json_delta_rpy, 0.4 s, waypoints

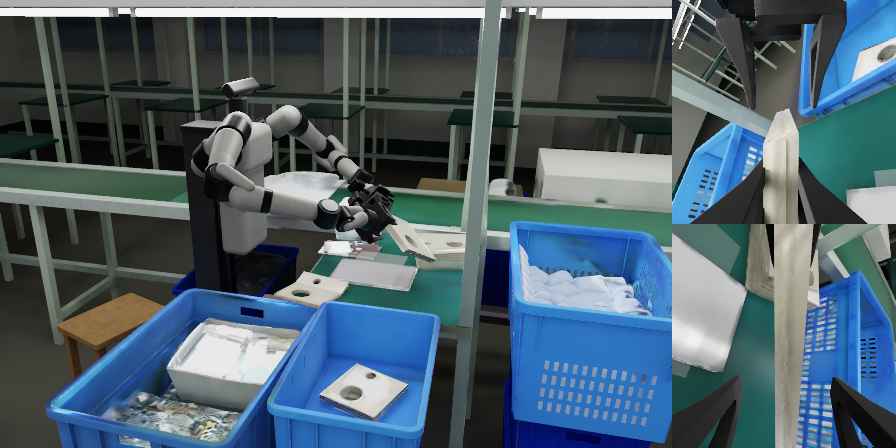R 504 -100 209, 36 78 -50, 64 18 75, 56. L 470 -19 221, 50 -84 -23, -63 -16 -76, 16. Camera 898 -1663 812, -31 89 -34, 94 33 0

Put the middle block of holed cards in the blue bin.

{"right": {"position": {"x": 7.3, "y": 4.2, "z": -4.5}, "rotation": {"roll": -0.3, "pitch": -0.4, "yaw": -0.6}}, "left": {"position": {"x": -5.0, "y": -9.0, "z": 3.9}, "rotation": {"roll": -1.0, "pitch": 0.8, "yaw": -0.9}, "grip": 0.00}}
